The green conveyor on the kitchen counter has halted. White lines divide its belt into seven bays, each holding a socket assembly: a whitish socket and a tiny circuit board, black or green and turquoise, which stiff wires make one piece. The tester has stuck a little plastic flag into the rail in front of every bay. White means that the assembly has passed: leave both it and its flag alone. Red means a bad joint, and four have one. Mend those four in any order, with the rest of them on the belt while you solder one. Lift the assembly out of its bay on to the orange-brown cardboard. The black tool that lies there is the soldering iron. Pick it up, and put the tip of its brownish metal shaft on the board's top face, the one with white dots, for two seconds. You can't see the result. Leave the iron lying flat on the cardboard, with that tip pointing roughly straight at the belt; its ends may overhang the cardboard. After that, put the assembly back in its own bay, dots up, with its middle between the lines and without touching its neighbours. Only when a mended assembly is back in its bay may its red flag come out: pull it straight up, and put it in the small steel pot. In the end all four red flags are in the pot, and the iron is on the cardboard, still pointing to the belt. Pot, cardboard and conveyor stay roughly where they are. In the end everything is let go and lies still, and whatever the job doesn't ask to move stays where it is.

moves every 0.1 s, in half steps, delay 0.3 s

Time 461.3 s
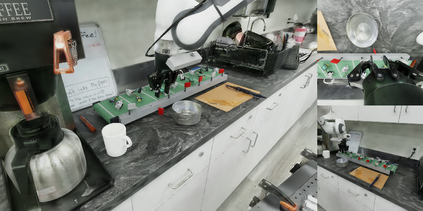C530 R503581413492599510424501435044e607473357

R503590510503464506500
R501596508501468506500
R497594507499478504500
R493576505496486503500
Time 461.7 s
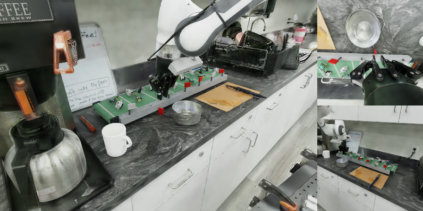C530 R504587414490599512429501430027e607474359

R491560505496490503500
R486536504498492502500
R486522504498492500500
R486512504498494500500
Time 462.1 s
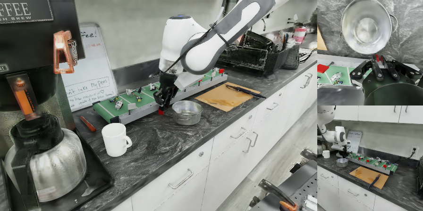C530 R505600414487599511434500425027e606477362

R488508504
R489508506
R489508506
R489508506498496500473
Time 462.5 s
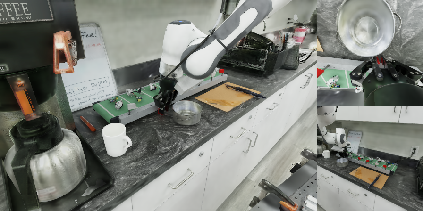C530 R505601414487599511434500424027e605478364

R489506506498496500473
R490504503498498500476
R494502501500500500486
R498502498500500500492
R498500498500500500493
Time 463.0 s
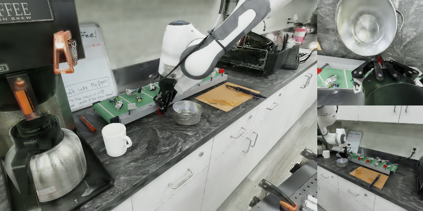C530 R503602415487598511436500423008e605479364

R498500498500500500493
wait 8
R493480493
R486458486
R486414484
R488372484
R524356482
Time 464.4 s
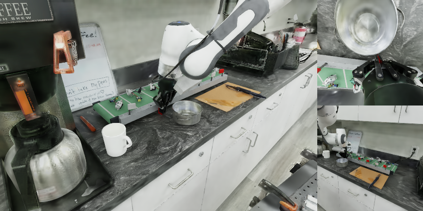C530 R503602415487599511437500423008e605479364

R562356481
R612398476
R656448463
R655522457499502494493
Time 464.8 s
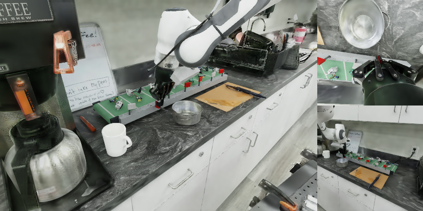C530 R501584413485598510437498422008e609473357

R635572458
R592598464
R558604471
R534584483
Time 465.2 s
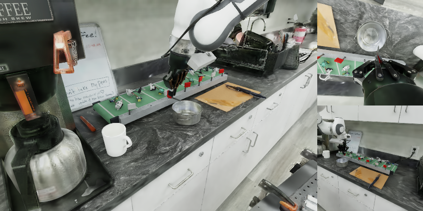C530 R518586410486599510437499422008e615467351

R519566491
R509540493
R507518493502506500493
R507504493502506500493
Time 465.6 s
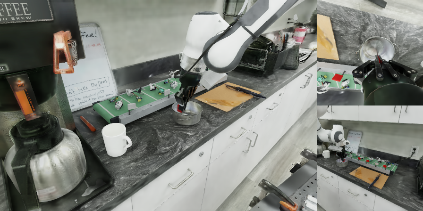C530 R523598408487599509438499421008e615467353

R505498495504506499493
R508496497504506501493
R508496497504506501493
R510496497
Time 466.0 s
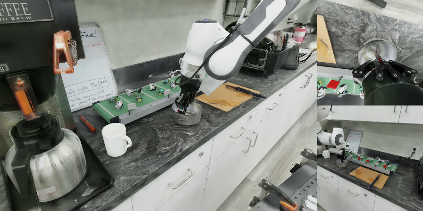C530 R523600408487599509438499421008e614469355

R512498496
R512496496
R510494497
R506494499
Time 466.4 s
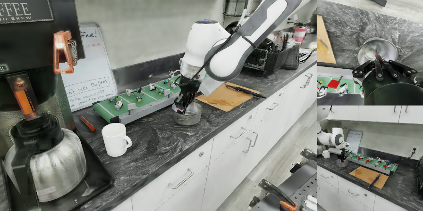C530 R523601407486599510436499423008e614469354

R504494499
hold
hold
hold
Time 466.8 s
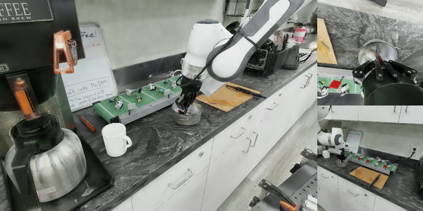C530 R524600407486598511436500423008e614468354

hold
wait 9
R498502500498500500519
R498502500498500500519
R498502500498500500518
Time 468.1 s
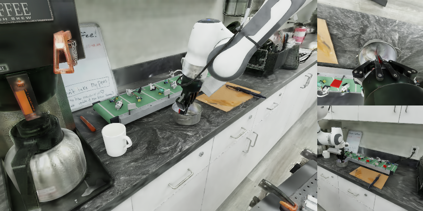C530 R524600407486598511436500423008e615468353

R498502500498500500509
R496500499
R496500499
R496474499
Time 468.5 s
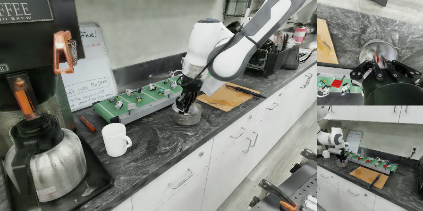C530 R524600407486598511436500423027e615468353

R496450499
R498404500500502500528
R506366501502506498528
R507352533508516499526
R509354563510524503516
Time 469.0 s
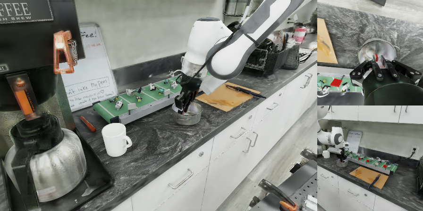C530 R522596407485598510435497424030e616466351

R507398604513534504506
R504442635511544506500
R498482656511548506500
R490508667511550506500
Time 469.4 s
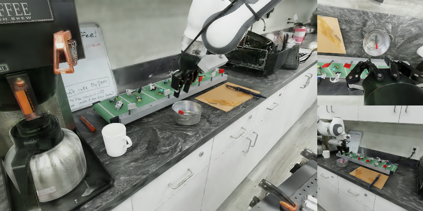C530 R521576416483597516428499430056e618463346

R478528667511546506500
R469536662511542504500
R466538644511534504500
R466534628508526503500
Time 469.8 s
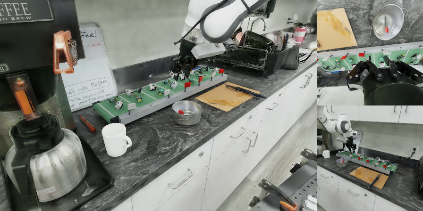C530 R523572439484595526413499450055e617467352

R472526599506516501500
R477518578506510499500
R485508549504506497500
R490502528503506495500
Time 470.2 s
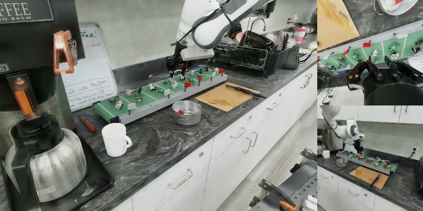C530 R520578457485594531407498463055e613475363

R494498513503504493500
R497496507503504493500
R501496504503502493500
R503498506503502495500
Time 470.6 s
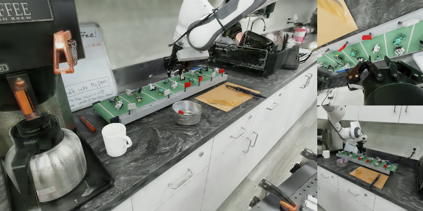C530 R518579463485594531407497464055e610479368

R503500506
R503500504
hold
hold
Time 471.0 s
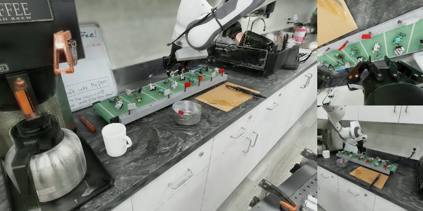C530 R518579463486594533406499465055e610479368

hold
hold
R500518498
R499536496
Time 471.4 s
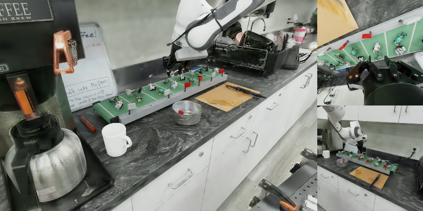C530 R518580464488594533406500465055e609480368

R497558496
R495572495
R493566497
R494556499
R496532499
R496512499
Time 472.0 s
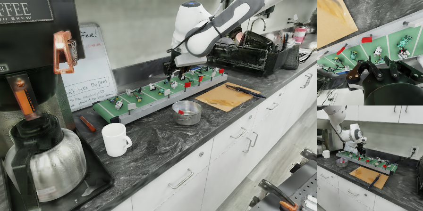C530 R519588463489594532406501466055e607482370

R496500499
R496494499
R496494499
R500496498
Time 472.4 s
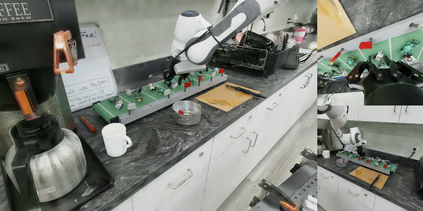C530 R518593463489594532406501465055e606484371

R501498496502498502460
R503500495500498500460
R505500493500498498460
R505498495500500498460
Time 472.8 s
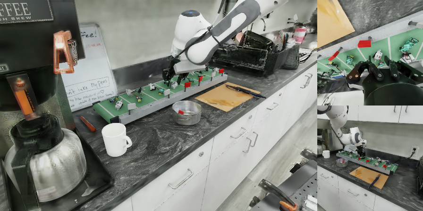C530 R517592464487593533406499465047e606484371

R503496495500500500467
R503496495500500500467
R504496497500500500467
R504496497
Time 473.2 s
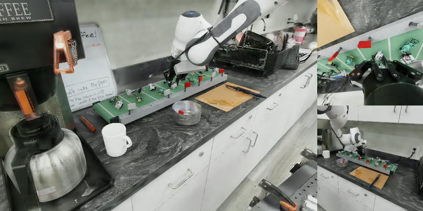C530 R517592463487593533406499465033e606484371

hold
hold
hold
hold
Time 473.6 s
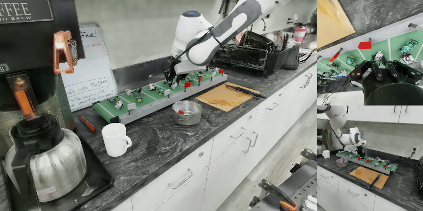C530 R518592463487593533407500464033e606484371

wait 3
R498474500
R498444500
R524406497
R549378491498498498490
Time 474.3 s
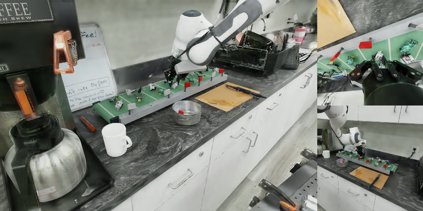C530 R518592463487593533407500464033e607482370

R604402477495496497490
R651434466495494495490
R683474455493492495490
R695496449495490497490
